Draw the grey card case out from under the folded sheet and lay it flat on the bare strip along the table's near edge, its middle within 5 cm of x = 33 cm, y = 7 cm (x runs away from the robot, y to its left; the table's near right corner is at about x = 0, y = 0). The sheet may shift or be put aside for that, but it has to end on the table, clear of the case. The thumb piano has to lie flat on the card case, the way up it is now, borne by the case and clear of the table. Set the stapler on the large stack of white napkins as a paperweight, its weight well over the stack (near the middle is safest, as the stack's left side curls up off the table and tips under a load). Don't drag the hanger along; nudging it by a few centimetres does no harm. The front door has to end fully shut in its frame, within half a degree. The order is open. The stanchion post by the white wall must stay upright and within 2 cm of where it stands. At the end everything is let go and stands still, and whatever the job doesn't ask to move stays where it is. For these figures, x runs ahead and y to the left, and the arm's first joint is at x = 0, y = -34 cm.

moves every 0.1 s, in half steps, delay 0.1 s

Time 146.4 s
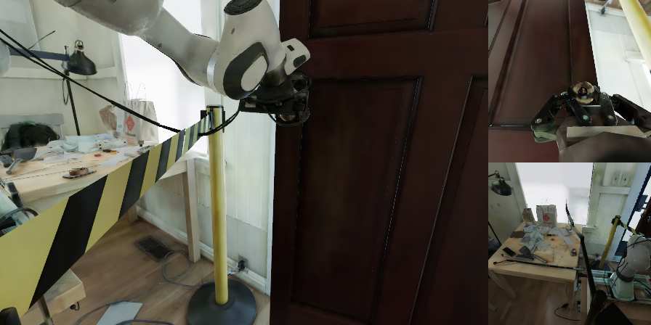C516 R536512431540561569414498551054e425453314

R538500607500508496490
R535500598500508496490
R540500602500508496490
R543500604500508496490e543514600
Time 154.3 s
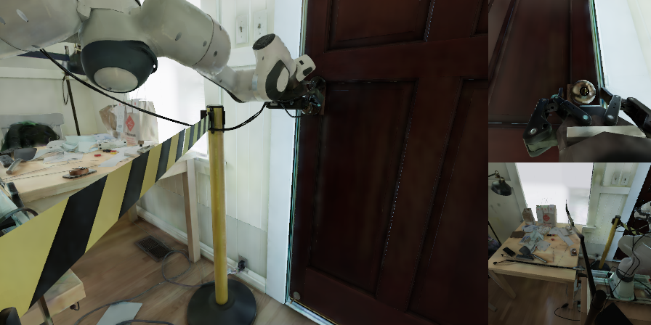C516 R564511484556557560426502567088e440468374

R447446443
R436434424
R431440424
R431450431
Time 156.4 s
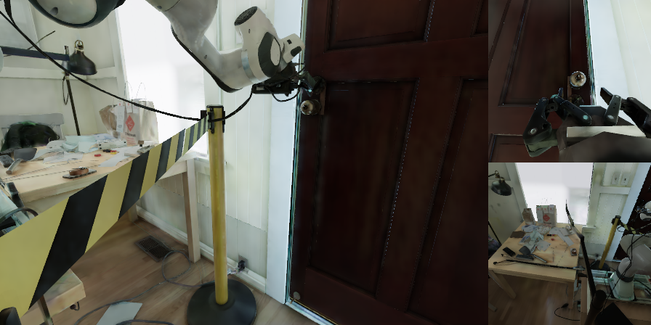C516 R552499471557556560426502568088e437447356

R501504502
R501504502
R501504502
R503502501
R503502501
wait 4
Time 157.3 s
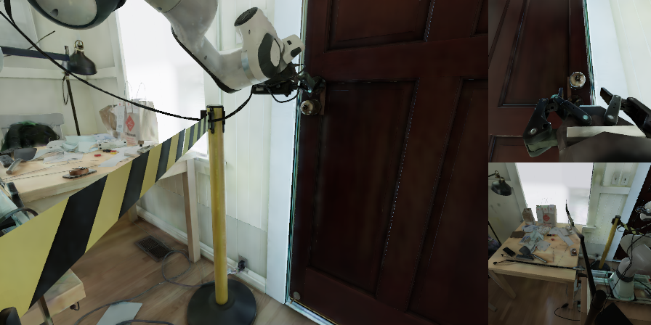C516 R552499471556556561426501568088e437447355

hold
hold
hold
hold
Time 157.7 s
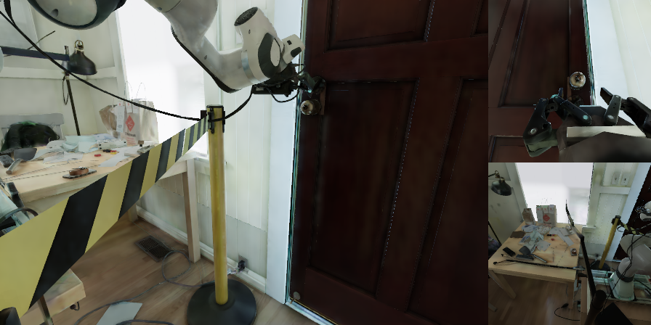C516 R552499471556557560426501568088e437447355

done
